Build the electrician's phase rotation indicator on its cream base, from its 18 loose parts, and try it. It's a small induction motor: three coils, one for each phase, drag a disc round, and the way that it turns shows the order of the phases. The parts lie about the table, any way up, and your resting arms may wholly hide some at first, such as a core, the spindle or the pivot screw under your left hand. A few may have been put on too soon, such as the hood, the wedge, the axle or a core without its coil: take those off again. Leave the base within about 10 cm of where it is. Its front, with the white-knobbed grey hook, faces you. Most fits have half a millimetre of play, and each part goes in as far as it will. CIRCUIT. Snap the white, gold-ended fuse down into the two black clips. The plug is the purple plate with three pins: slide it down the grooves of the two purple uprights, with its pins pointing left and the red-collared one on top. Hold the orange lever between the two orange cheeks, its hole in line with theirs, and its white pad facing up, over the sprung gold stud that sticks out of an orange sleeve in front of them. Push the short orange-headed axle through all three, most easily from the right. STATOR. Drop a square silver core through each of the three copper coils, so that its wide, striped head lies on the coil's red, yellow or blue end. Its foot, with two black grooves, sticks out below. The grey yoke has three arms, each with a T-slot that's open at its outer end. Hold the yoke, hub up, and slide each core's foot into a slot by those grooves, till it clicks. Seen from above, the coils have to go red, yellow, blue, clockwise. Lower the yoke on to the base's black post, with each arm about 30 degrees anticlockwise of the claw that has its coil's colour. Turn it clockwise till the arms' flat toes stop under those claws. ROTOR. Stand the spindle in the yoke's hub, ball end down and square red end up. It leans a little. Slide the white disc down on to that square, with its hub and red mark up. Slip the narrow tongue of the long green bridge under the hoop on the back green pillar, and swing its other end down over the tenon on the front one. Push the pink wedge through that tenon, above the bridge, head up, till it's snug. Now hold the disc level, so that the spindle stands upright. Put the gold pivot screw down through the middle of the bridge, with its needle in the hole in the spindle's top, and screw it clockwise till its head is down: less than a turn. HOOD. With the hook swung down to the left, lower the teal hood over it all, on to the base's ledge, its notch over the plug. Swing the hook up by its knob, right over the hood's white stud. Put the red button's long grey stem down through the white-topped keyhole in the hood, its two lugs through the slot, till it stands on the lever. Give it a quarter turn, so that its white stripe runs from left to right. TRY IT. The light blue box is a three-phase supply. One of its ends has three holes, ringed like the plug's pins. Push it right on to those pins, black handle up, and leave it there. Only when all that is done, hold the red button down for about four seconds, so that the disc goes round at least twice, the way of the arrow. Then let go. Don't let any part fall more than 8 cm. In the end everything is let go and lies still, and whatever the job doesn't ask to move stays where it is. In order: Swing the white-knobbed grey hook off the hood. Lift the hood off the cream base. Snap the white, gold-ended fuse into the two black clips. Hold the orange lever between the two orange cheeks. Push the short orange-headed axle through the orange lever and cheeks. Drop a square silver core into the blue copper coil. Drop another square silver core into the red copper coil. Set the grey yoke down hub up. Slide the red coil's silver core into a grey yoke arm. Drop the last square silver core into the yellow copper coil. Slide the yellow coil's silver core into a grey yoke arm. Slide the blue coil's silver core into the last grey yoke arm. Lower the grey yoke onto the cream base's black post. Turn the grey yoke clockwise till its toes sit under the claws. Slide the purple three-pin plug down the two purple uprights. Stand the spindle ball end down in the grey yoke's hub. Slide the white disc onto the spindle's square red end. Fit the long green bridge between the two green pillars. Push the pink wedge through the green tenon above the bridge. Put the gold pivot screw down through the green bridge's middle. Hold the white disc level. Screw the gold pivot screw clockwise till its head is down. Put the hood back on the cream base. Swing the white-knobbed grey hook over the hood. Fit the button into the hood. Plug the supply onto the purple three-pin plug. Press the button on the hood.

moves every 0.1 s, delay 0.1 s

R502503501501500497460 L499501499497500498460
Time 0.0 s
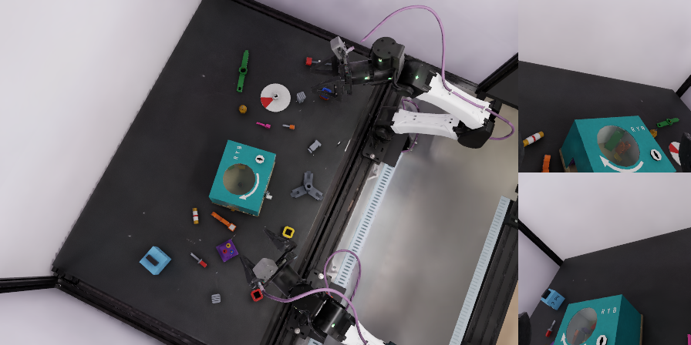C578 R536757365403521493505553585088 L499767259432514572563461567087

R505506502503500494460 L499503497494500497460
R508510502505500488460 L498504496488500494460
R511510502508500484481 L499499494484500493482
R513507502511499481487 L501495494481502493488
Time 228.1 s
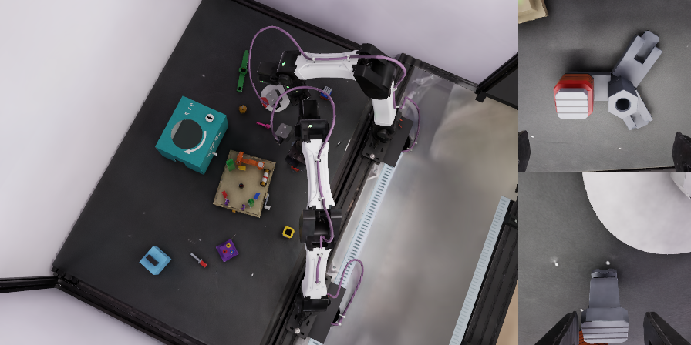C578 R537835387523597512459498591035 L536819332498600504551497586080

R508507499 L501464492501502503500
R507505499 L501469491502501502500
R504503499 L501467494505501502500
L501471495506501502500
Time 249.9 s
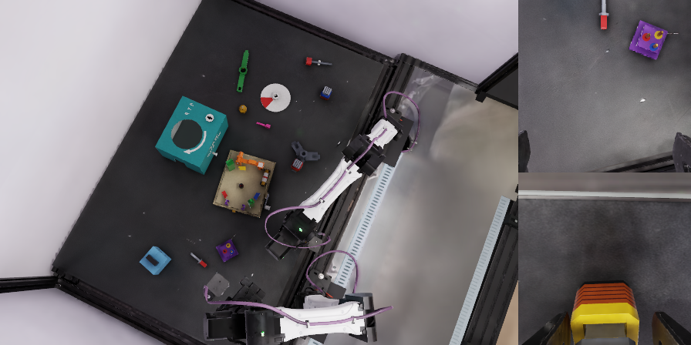C578 R526841271495600501461499408044 L485787226472593525565500576080

R499510503499498497500
R499508502499498497500
R499506503499498497500
R499506503499498497500
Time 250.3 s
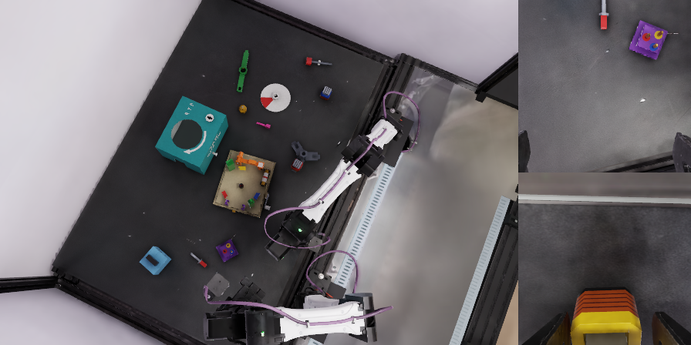C578 R527842271496600501462499408044 L485787226472593525565500576080

R499506503499498497500
R499506503
R500505502
R501503501
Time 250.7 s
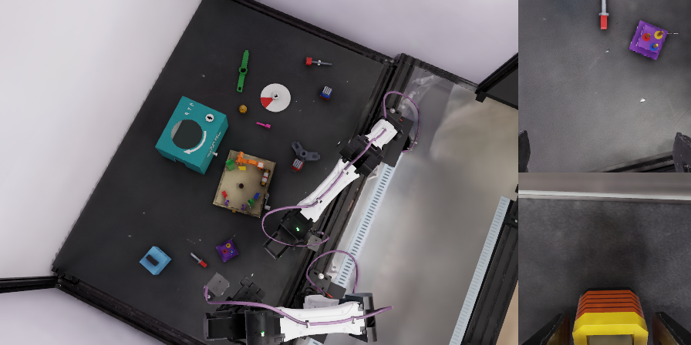C578 R526843272498600501463500407044 L485787226472593525565500576080

R501502500
R501501500
hold
hold
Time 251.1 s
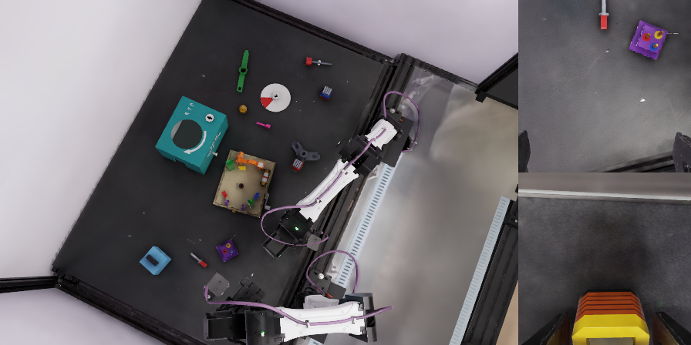C578 R526844272498600500463499407044 L485787226472593525565500576080

hold
R501501501501501500460
R501501501501501500460
R501501500500501500469
R501500501500501500469
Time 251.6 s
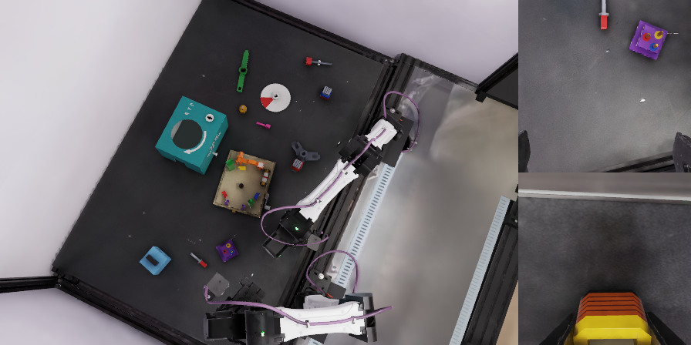C578 R526844272498600500463499407032 L485787226472593525565500576080

R501500501501501500469
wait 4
R500491500
R500482501
R499470501
R499459500
R498451498
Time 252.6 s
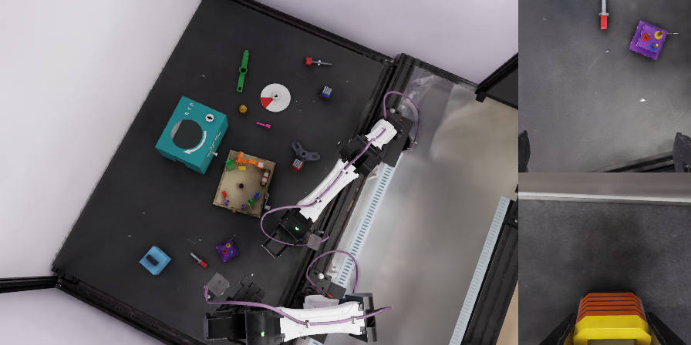C578 R527840272499600501463501407032 L485787226472593525565500576080

R499451499499502502490
R502455508500507501490
R503458514500513500490
R504461525499519500490
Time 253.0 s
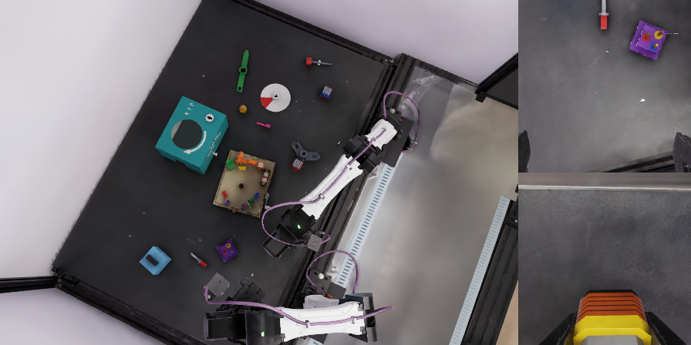C578 R527833272500600502459502409032 L485787226472593525565500576080

R502458532498524502490
R500457538496528504490
R499460539496529505490
R499468535496529505490
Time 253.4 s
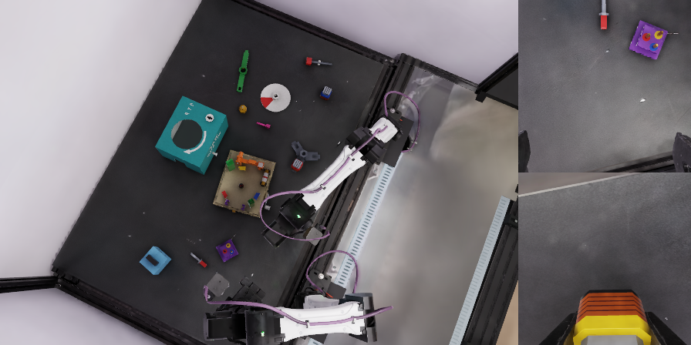C578 R528828282502600504441505419032 L485787226472593525565500576080

R498476530496529506490
R497481528496529506490
R496482527496530506490
R494480527495530507490
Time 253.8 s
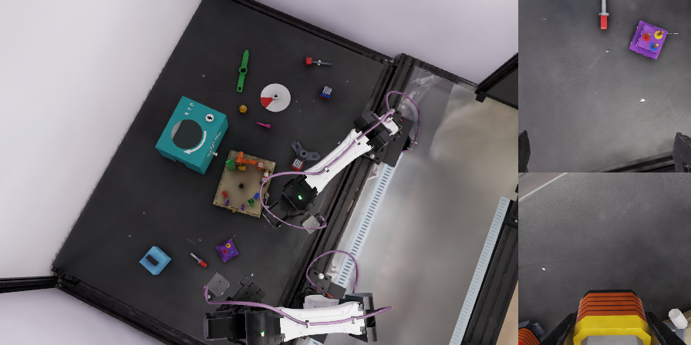C578 R530826293504600505422506438032 L485787226472593525565500576080

R494479526495530507490
R494480526496530507490
R494480525496530507490
R495482525496529507490
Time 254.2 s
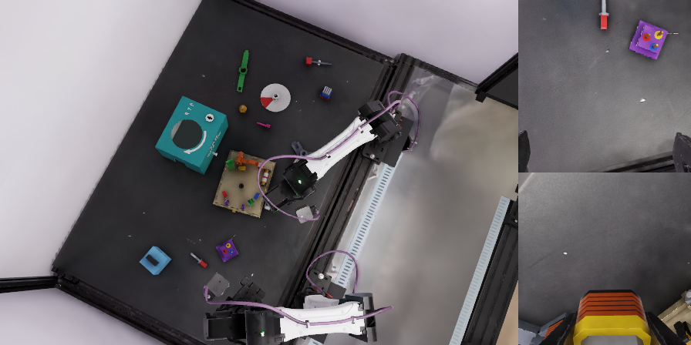C578 R530825304504600504406505466032 L485787226472593525565500576080

R496483526496529506490
R496483526496529506490
R495482526497530507490
R495483525497530507490
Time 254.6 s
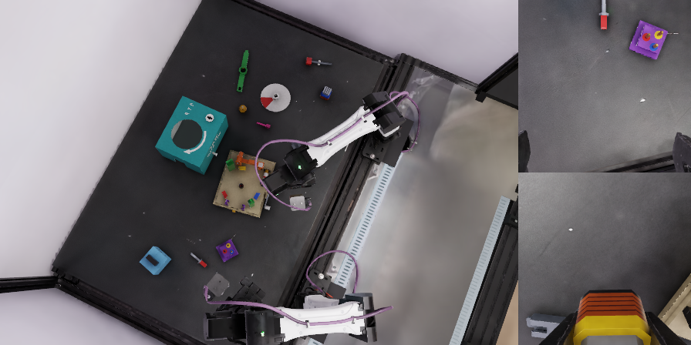C578 R531825312505600504401505490032 L485787226472593525565500576080

R495484525497529507490
R495484526497529507490
R496485527497529506490
R496485528497529506490
